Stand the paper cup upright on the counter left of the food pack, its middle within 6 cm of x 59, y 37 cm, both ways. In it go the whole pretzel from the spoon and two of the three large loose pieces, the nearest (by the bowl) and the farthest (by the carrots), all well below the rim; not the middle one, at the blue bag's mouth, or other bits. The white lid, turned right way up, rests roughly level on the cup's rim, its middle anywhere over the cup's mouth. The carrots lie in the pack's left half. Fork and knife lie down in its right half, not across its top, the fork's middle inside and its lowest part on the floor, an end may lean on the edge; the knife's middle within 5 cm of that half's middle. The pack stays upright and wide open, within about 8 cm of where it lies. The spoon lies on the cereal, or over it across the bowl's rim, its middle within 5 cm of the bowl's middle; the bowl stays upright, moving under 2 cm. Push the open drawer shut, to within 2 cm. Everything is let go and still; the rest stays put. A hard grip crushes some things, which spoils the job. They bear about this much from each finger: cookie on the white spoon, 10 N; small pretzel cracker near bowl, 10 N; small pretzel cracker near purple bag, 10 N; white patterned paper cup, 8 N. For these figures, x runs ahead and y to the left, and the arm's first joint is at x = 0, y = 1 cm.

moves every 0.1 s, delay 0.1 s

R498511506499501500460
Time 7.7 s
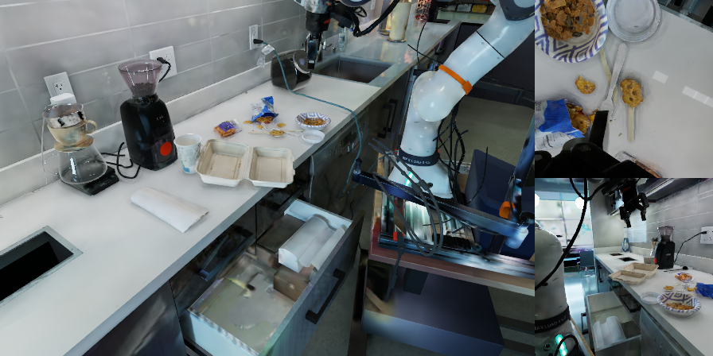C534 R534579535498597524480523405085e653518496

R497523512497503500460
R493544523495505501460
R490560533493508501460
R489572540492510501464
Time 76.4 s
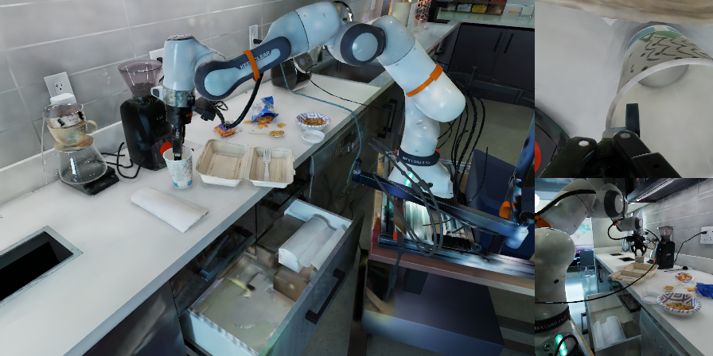C534 R428634476485599496515498401050e556554500

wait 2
R502501500
R502501500
R502502500
R502502500
R502503500
R501503501
R501503501
R501503501
R501503501
R501503501
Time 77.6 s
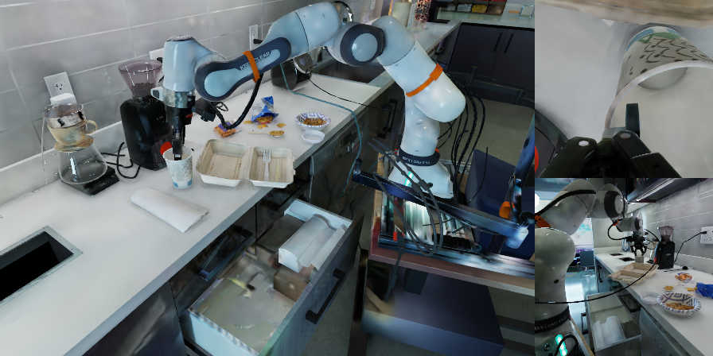C534 R428635476485599496515498401050e556554500

R501503501
R501504501
R501504501
R500504501
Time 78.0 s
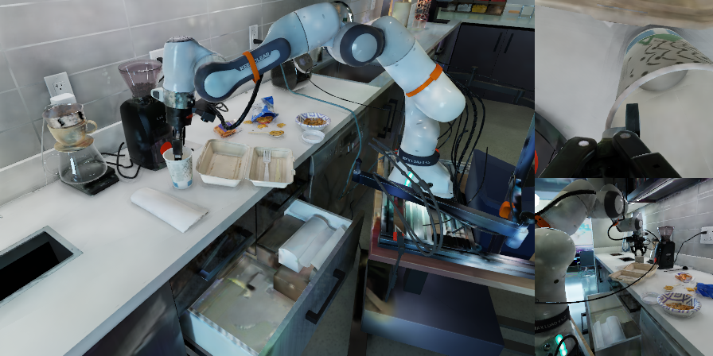C534 R429635476485599496515498401050e556554500

R500504501
R500503501
R500503501
R500503501
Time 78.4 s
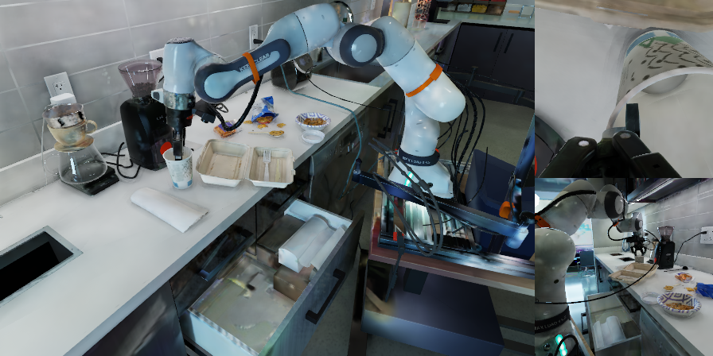C534 R429636476486599496515498401050e555555500

R500503501
R500504501
R500504501
R499504501
R499504501
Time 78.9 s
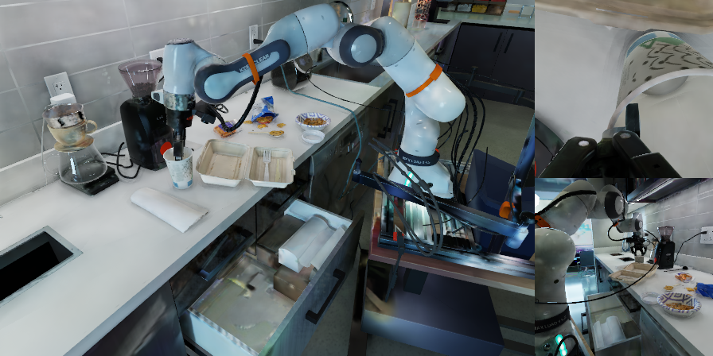C534 R429637476486599496515498401050e555555500

R499505501
R499505501
R499506501
R499505501
R499505501
R499506501
R499506501
R500500500500500500500
hold
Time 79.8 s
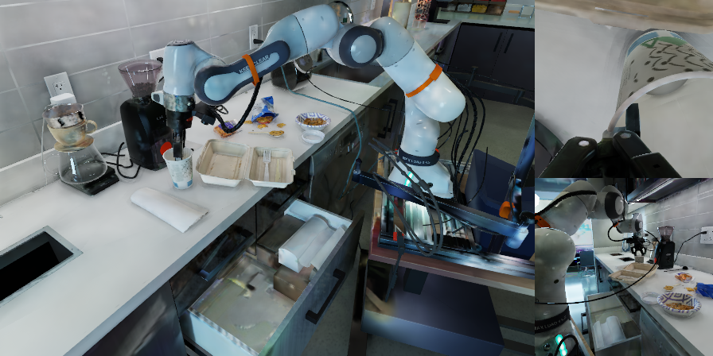C534 R429638476486599496515498401050e555555500

hold
hold
hold
hold
hold
hold
hold
R500501500
hold
R500502500
R500503500
R500504500
R500505500
R500506500
R500506500
R500507500
R500507500
R500508500
R500508500
R500509500
R500509500
R500510500
R500510500
R500510500
R500510500
R500511500
R500510500
R500510500
R500500500
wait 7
R500491500
R500483500
R500479500
R500475501
R502478501
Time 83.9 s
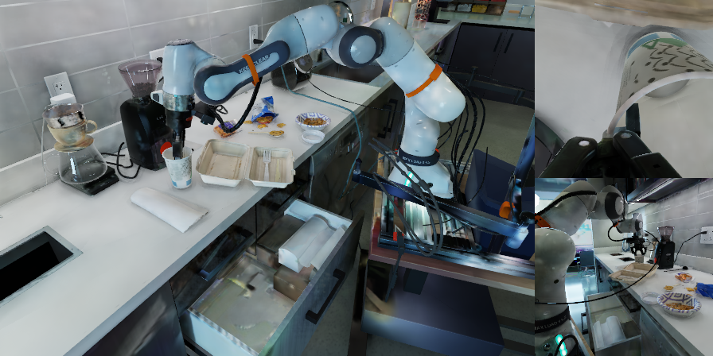C534 R428637476485599496515498401050e555555500

R504483501
R505488501
R505490501
R504492501
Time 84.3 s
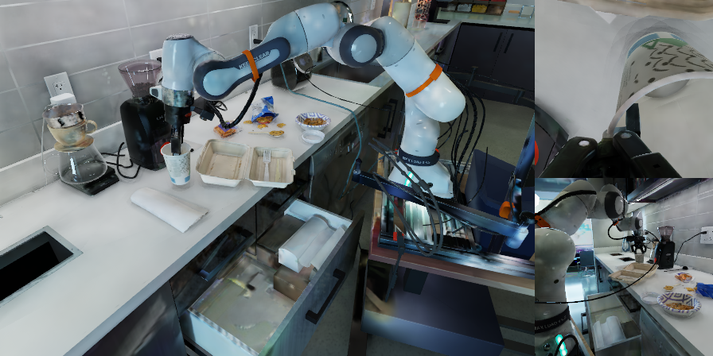C534 R428634476485599496515498401050e555555500

R503494501
R502497500
hold
hold
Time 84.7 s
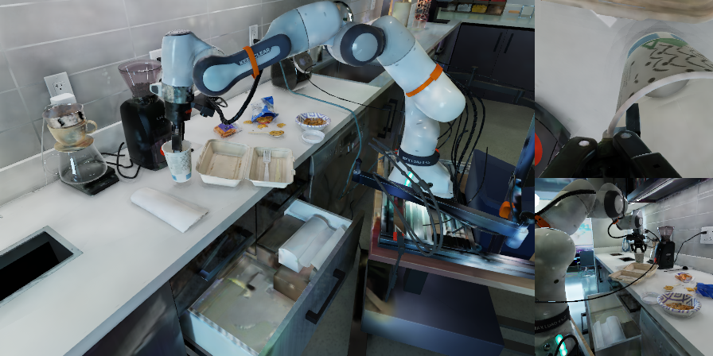C534 R429631476486599496515498401050e556554500

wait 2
R498501489
R496500477
R494499465
R491499457
R496501456
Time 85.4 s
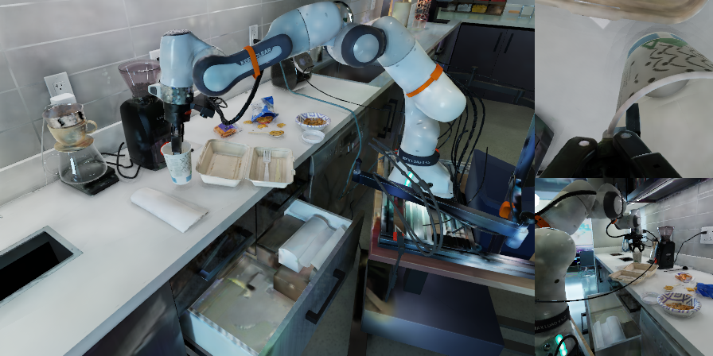C534 R430630470487599495516498401050e556555498

R501504459
R515506469
R526506478
R537506489
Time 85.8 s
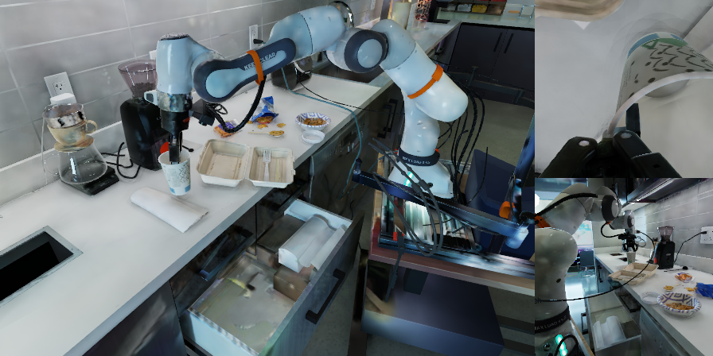C534 R432631457488599495516497401050e556555493

R547504497
R554502503
R559501505
R559502506
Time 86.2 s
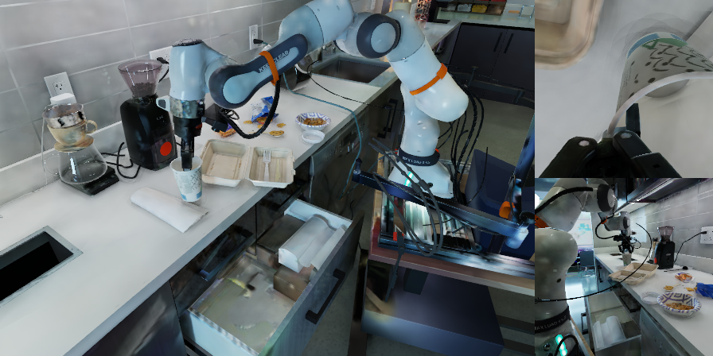C534 R442633453488599495516497401050e563546493

R557502506
R547504506
R536506506500502503500
R523508505500502503500
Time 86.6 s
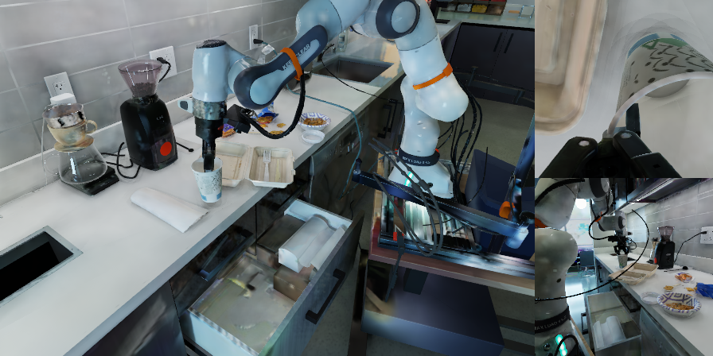C534 R456633453489599496516498401050e572535495

R514511505500502503500
R507512504500502503500
R502512503500501503500
R500507503500501503500
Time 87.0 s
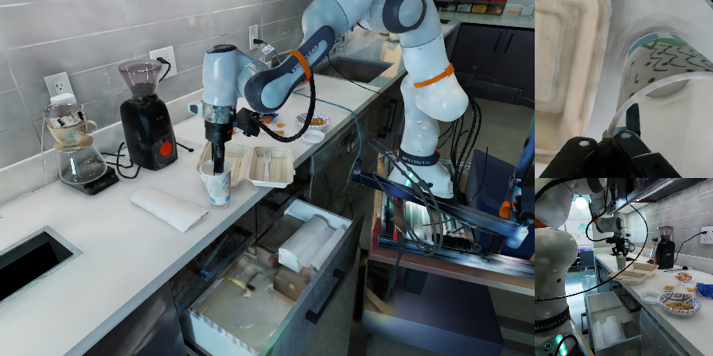C534 R461636453489599496516498401050e575532495

R498504503500501504500
R496501502500501504500
R496501502500502504500
R497500502500502503482
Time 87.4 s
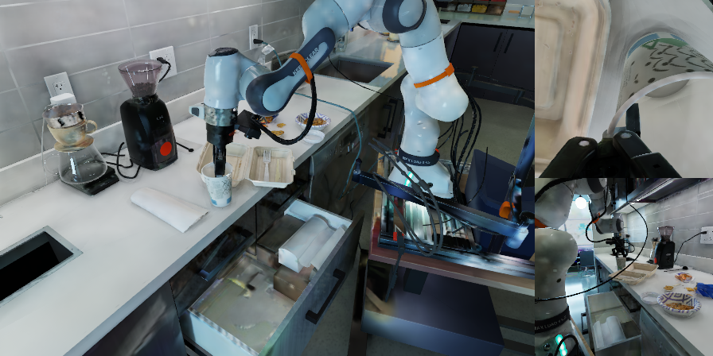C534 R462638453489599496516498401050e575532495

R497500502500502503482
R498500502500501503485
R499500502500501502495
R501499502
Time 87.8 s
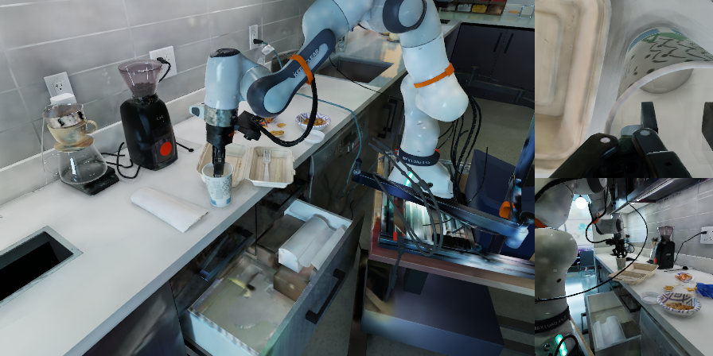C534 R461638454486599496515498401032e575532496

R500500500
R500500500
hold
hold
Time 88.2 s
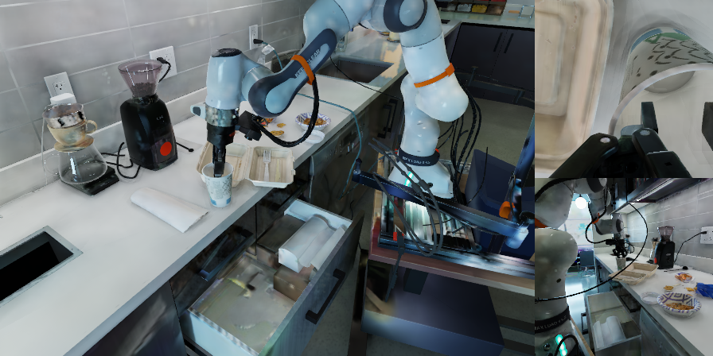C534 R461638454486599496514498401032e575532496

hold
R499486499
R499472500
R499451506
R499436513
R498449538500509496540
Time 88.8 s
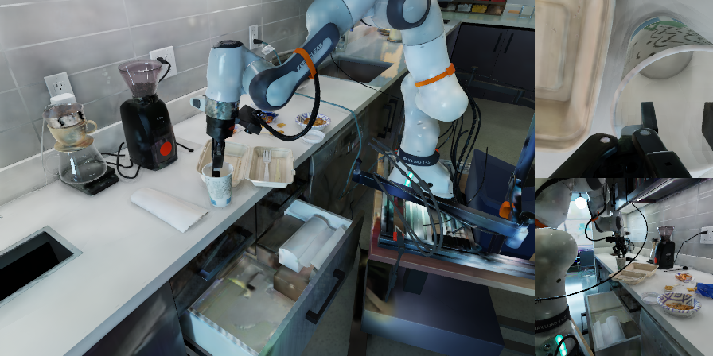C534 R460631455484599496514499401032e578530497

R497468560499518494540
R496494577498524493540
R494512584497526493540
R495521584496526493532
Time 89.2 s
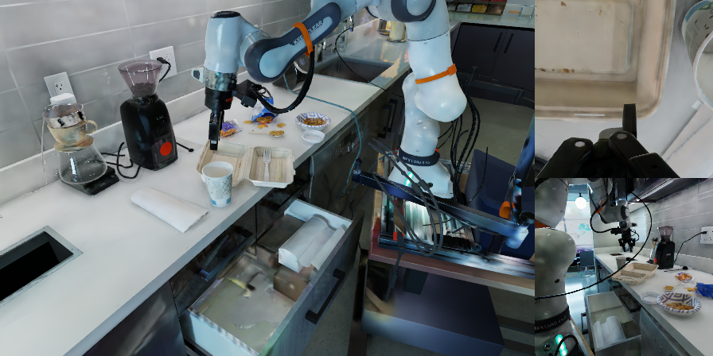C534 R458620473485599500497499400058e582526501

R497524580496526493522
R495524577496526493513
R494523576496526493500
R492523576495526494500
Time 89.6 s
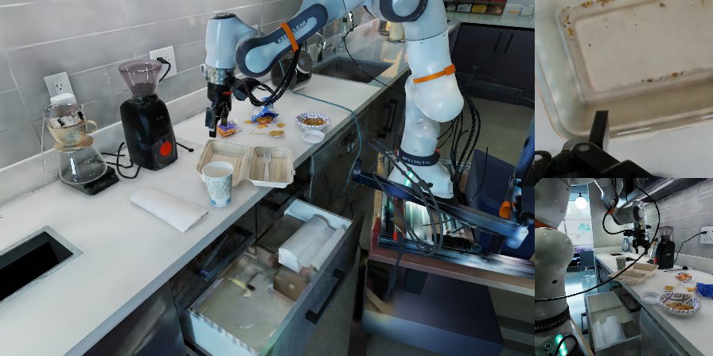C534 R458625502489599502470498405085e580527507

R489522577495526494500
R487521577495526494500
R485521577496526494500
R483521576496526494500
